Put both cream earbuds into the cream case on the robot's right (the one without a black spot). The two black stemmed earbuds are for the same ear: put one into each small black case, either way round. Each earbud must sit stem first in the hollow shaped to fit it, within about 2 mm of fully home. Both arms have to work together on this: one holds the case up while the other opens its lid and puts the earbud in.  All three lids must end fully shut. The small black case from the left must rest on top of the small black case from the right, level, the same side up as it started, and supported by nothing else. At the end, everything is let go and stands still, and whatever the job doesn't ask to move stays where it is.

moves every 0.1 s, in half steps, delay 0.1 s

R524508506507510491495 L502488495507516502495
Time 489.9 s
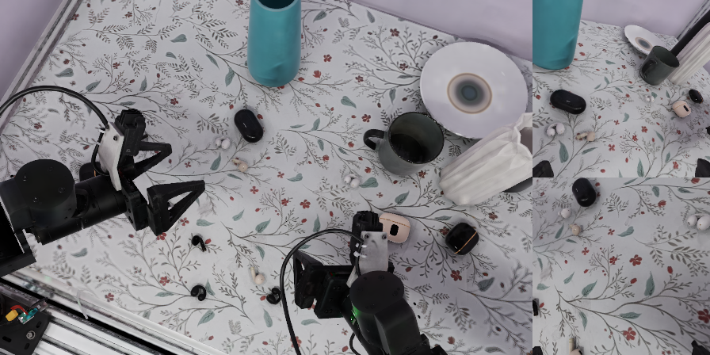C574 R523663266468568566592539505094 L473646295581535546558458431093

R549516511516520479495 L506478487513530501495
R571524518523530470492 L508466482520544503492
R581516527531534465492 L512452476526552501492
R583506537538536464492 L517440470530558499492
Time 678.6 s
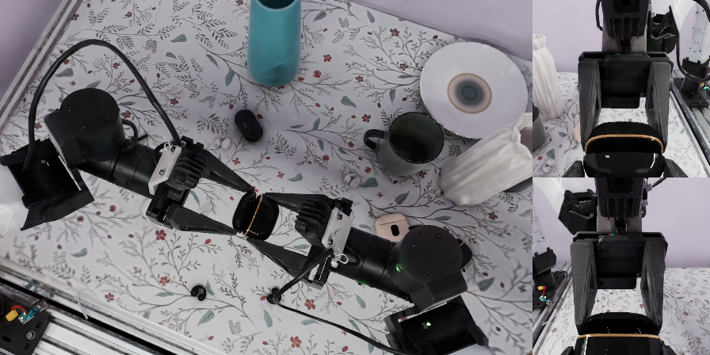C574 R498627273407505536536502593054 L495628275593510464464498407051

R503486503523500549500 L503484503486504456500
R503480501520502537500 L502480499490504467500
R501478497516502526500 L500478496495506476500
R500480496510502515500 L500478494497506486514
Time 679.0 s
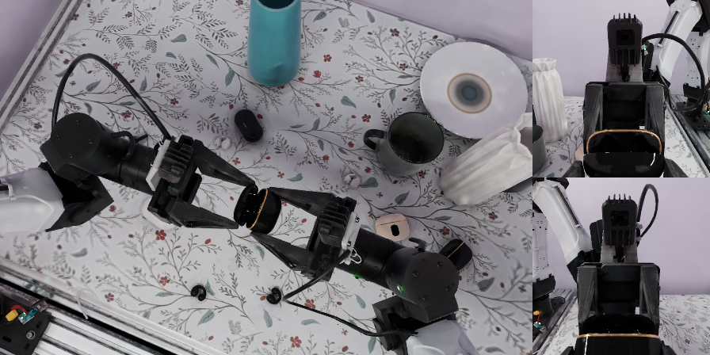C574 R499627275408483536536501593054 L495627277593490464464499407051

R500490496505502509500 L502488493498506494514
R500506500 L503502497496504501511
R500516504494502500500 L506508500
R500522504491502499500 L507508502
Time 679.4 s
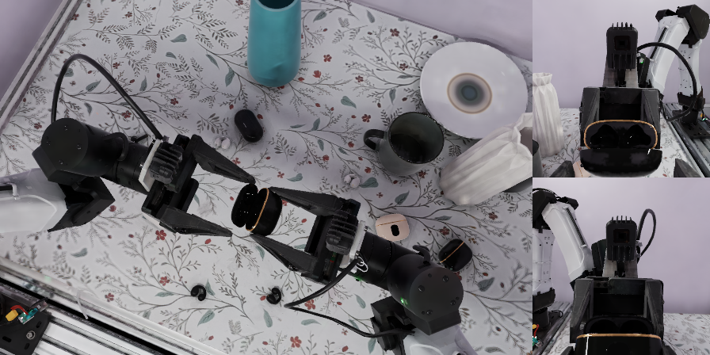C574 R499622274409477534536496593054 L494625275592487462461500408065

R498524507491502499500 L506506504
R498522507493502498500 L504502505
R498516505495502498500 L503496503
R498508501 L501494504
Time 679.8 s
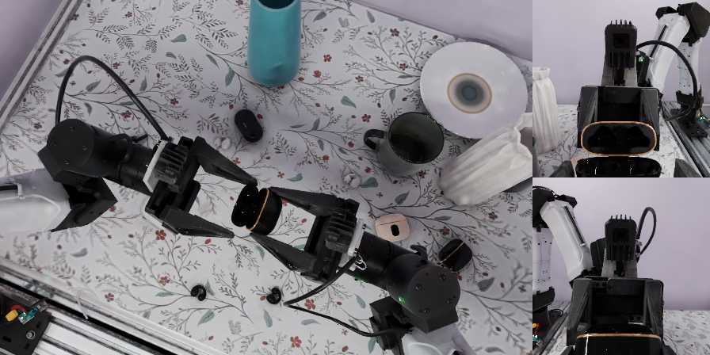C574 R499625275409478536537499593054 L495627275592488462461497408065

L501494504
L501494504
L501494504
L501496502
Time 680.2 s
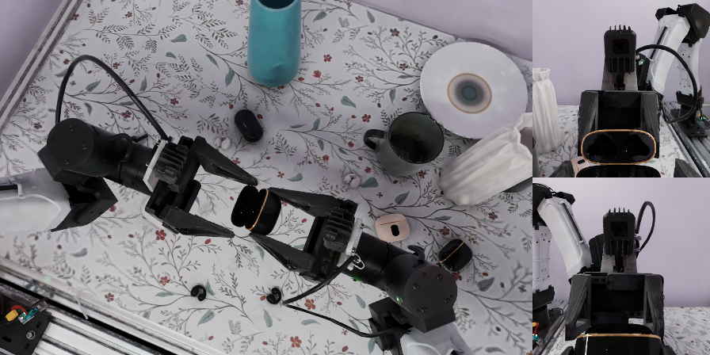C574 R499626274409479536537500593054 L495626275592488462461498408065

R502496499
R502494499
R502492499
R501492497
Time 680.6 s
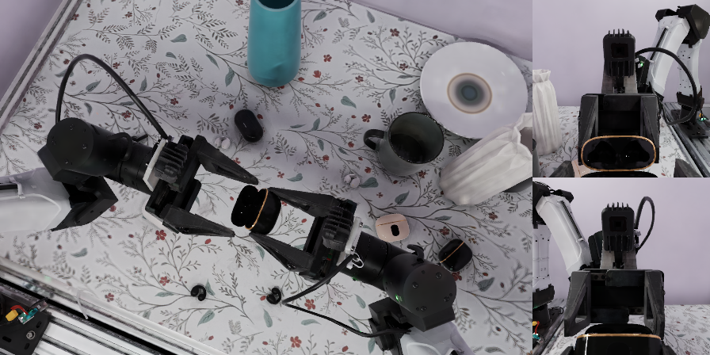C574 R499626275409480536537501593054 L495626275591488461461498408065

R501492497
R501492497
R501492497 L473498512503496507495
R501492497 L445498525505492518495
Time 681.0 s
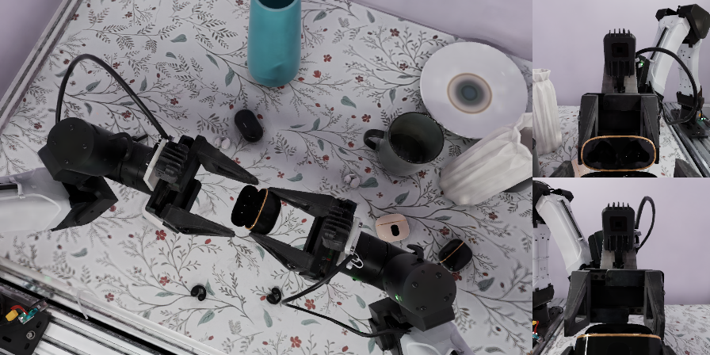C574 R499627275409480537537501593054 L495626275592488461461498408064

R501492497 L420494532509490522492
R501492497 L426498524508492521492
R473488508507500508500 L431528522503488525492
R446484516513502512500 L434566523496482529492
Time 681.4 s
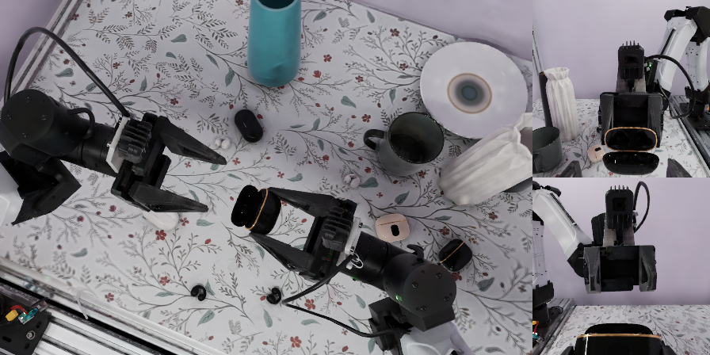C574 R499626275409480537537500593054 L486620281594495468468501405054

R428480525517502517500 L433582527491478533492
R417488536518504519500 L432578534494470528492
R420498543518508519500 L440572533496468523492
R429498544515510518500 L447574531497468520492
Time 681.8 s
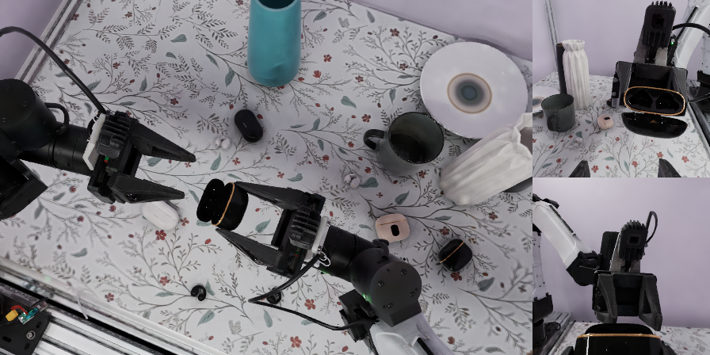C574 R486623277410470533536495593054 L476628286598507480481495402041

R426494541518510519500 L447576535496464519492
R423492540519508521500 L445572540496462519493
R428496540519508521500 L446564538497464516500
R454506530511508513500 L443564541500460517500
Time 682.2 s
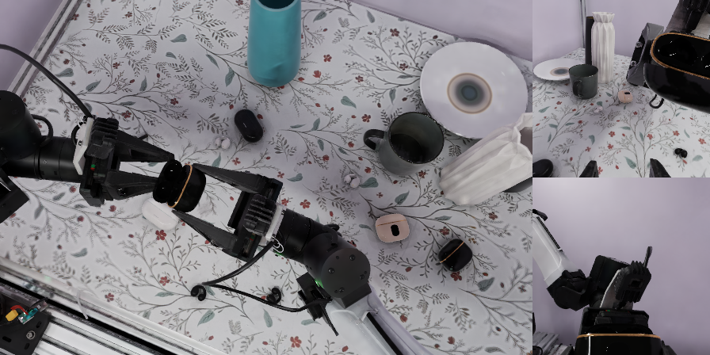C574 R475620281414460531538489592054 L469637291599515495496492400032

R480514520505508507500 L441568542500458517500
R499514515501506504500 L447564535500464517500
R501510515501506504500 L444564538500462517500
R501512515 L441566542500460517500
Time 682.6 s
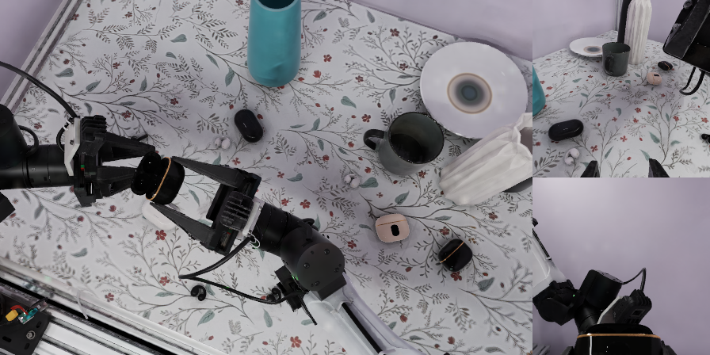C574 R471620282415457531540487591054 L461646297596523515517491402032

R501512513 L445560536499464515500
R501514513 L443562536500464517500
R499514509 L440560540500462517500
R500508504 L444556534501466515500
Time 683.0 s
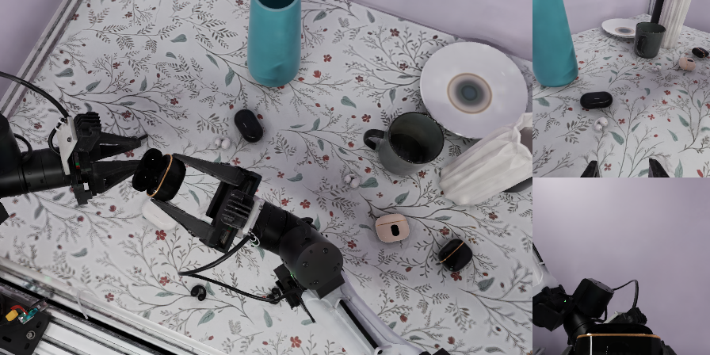C574 R471621284416455532541487590054 L455653302591530529533491406032

L441560535502462516500
R502494499 L440560540502460516500
R499496498 L446552538503464514500
L449554541505466513500
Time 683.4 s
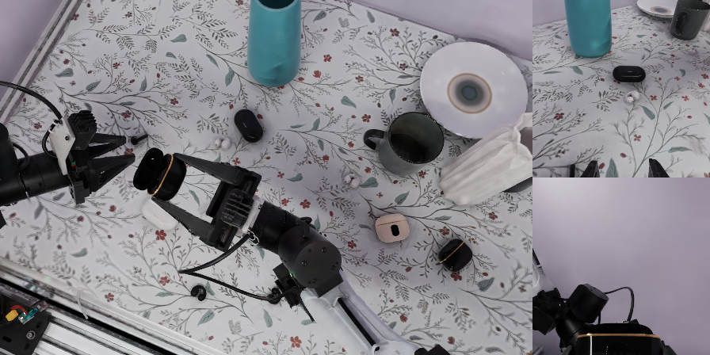C574 R471622284417455532542488590054 L447662307581539544550493414032

L455548539506470511500
L460546536506472511500
L465536531507474508500
L471522526508478505500
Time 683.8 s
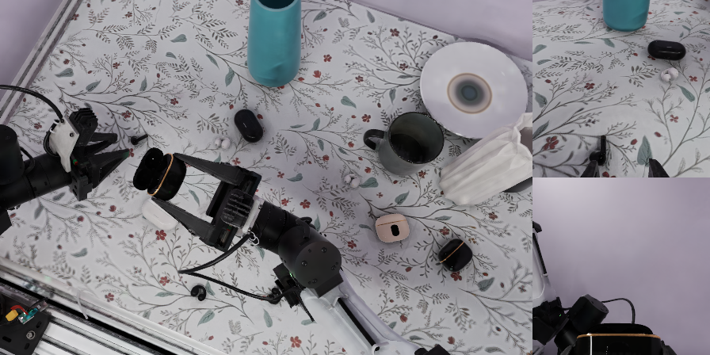C574 R471621284417455532542488590054 L441672313570546554563496422032

L481516522509486501500
L491514516508490499500
L496514512507494497500
L500510511507496497500
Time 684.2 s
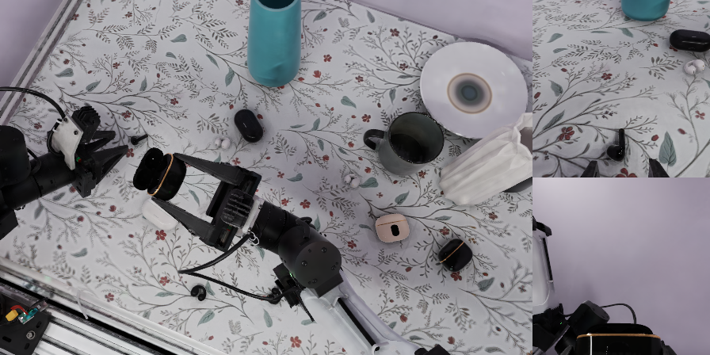C574 R471621284417455532542488590054 L439676315566548559567498426032

L501506508507498495500
L503504507507498495500
L505502507507498495500
L504496505507498495500
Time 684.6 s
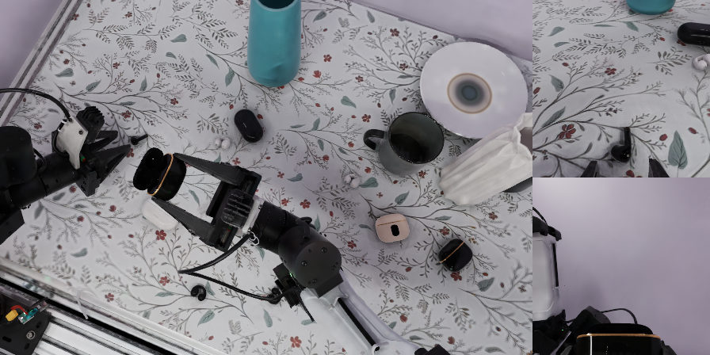C574 R471621284417455532542488590054 L439678316565548559568499426032

L501492504507498495500
L503488501507500495500
L503488501507500495500
L502490499505500496500
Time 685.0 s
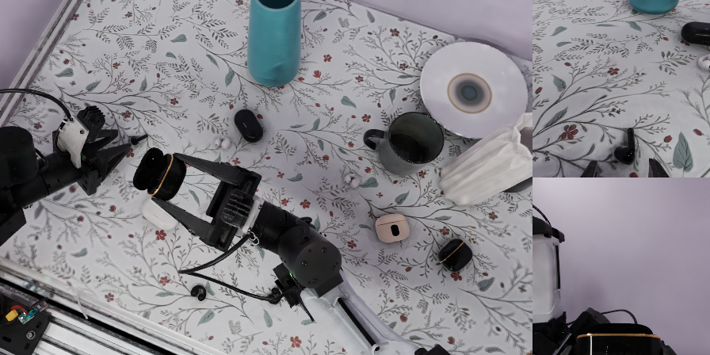C574 R471621284417455532542488590054 L439678317565547560568499427032

L502490499505500496500
L502494499
L501498497
L500502496
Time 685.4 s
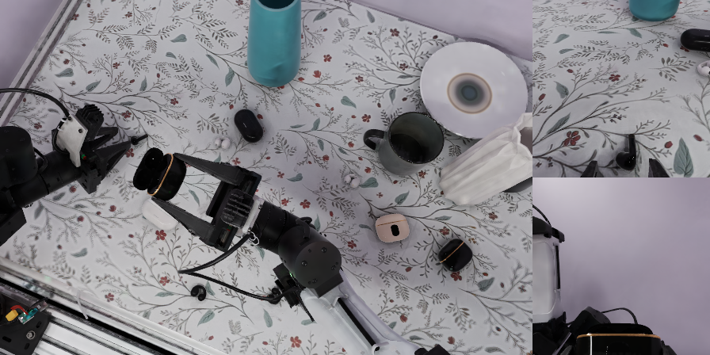C574 R471621284417455532542488590054 L439676318565544561568500427032

L500506494
L500506496
L499504498
hold
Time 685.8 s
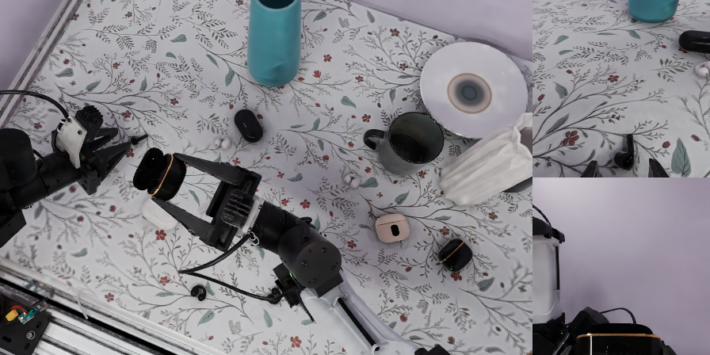C574 R471621284417455532542488590054 L439677317566544561568500427032

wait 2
L504512505
L509522507
L510520509
L514510514504502499500
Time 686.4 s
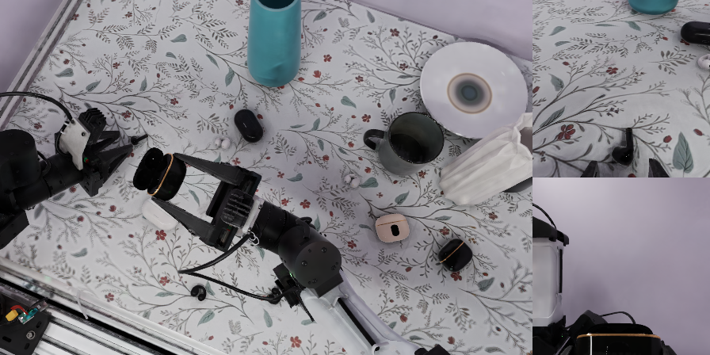C574 R471621284417455532542488590054 L439681316565547560568499427032

L514494520509502496500
L517492523509502495500
L517490523509504496500
L517486523509502496500
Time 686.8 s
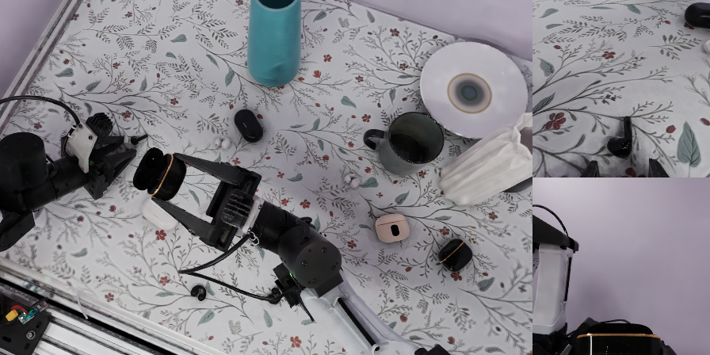C574 R471621284417455532542488590054 L440685317565549559568498427032

L516488520509502496500
L515492518509502496500
L513496518509502496500
L510496515506502498500
